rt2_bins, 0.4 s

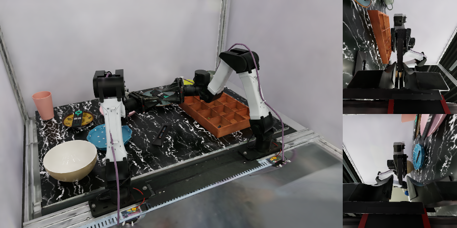R 377 -36 157, 36 93 0, 0 0 -100, 39. L 352 28 156, 28 -96 0, 0 0 100, 16. Camera -633 421 705, 78 -37 -51, -44 -90 0

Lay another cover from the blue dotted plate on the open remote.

0 129 139 128 128 128 127 135 127 128 129 128 128 128 252
